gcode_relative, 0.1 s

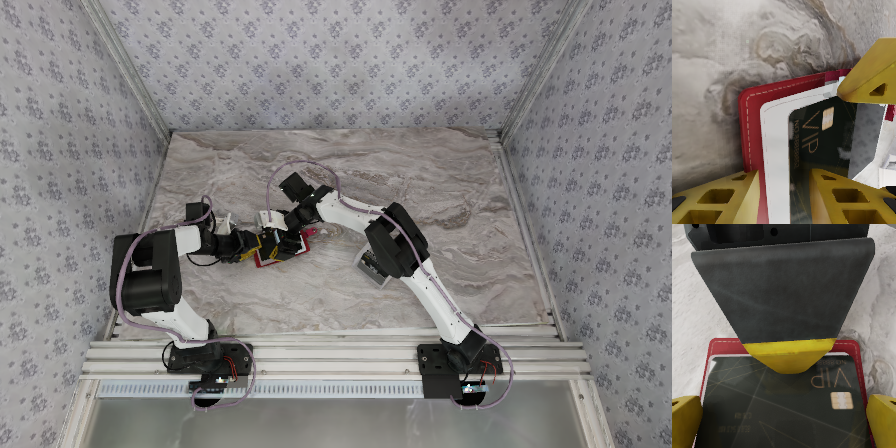R 306 183 32, -27 72 -64, 94 33 -3, 84. L 294 225 20, 28 -66 -70, 24 -66 71, 23. Camera -167 -1 955, 50 0 -87, 0 -100 0

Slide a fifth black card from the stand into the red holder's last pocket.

T1 G91 G1 X1.5 Y-5.5 Z2.5 A0.6 B0.1 C0.1 S81.5
T2 G91 G1 X0.0 Y0.0 Z0.0 A0.0 B-0.3 C0.0 S22.5
